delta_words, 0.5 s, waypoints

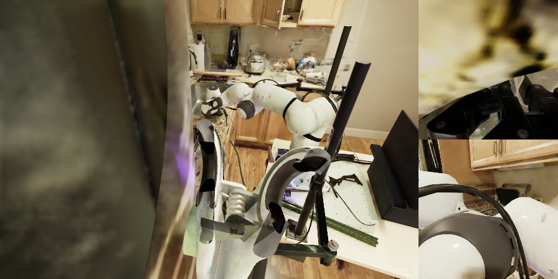R 2 837 1509, -7 92 39, -100 -5 -7, 18. Camera 759, 0 57 82, 100 0 0

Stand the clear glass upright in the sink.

R left 6 up 90 near 7 tipaway 0 open 1
